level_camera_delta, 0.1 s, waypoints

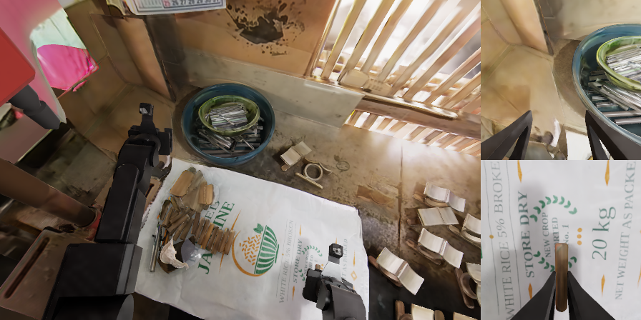R 214 660 8, 8 96 26, 95 0 -31, 11. L -240 511 394, -6 52 85, 99 13 -1, 57. Base. Camera 726, 1 87 50, 100 -1 0

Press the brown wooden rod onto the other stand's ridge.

R500500500499501500489 L500500500501501501501 B500500500
